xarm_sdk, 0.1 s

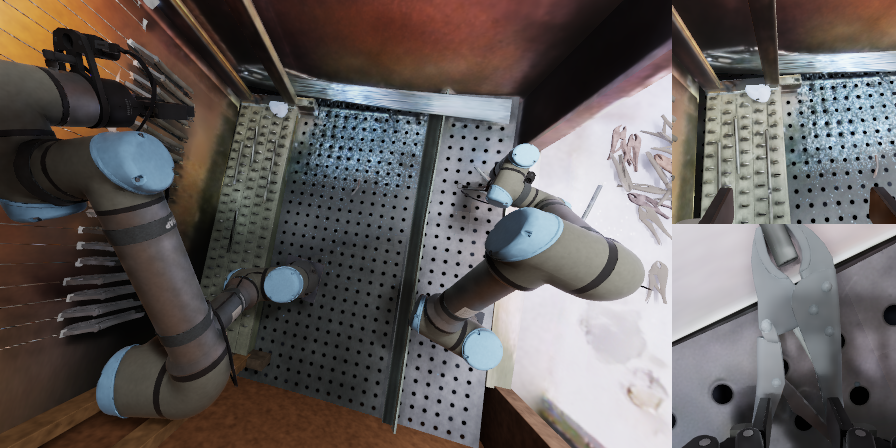R 595 -342 63, 0 -13 -99, -94 32 -4, 40. L 370 546 718, 48 0 -88, 2 -100 1, 87. Camera 186 61 1165, 7 17 -98, 27 -95 -14
right.set_servo_cartesian([595.2, -342.1, 63.4, -177.7, -7.3, -109.3])
right.set_gripper_position(387)
left.set_servo_cartesian([369.5, 545.5, 717.5, 179.6, -28.6, 1.3])
left.set_gripper_position(848)

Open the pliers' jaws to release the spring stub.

right.set_servo_cartesian([600.5, -331.2, 62.4, -177.6, -7.3, -110.1])
right.set_gripper_position(101)
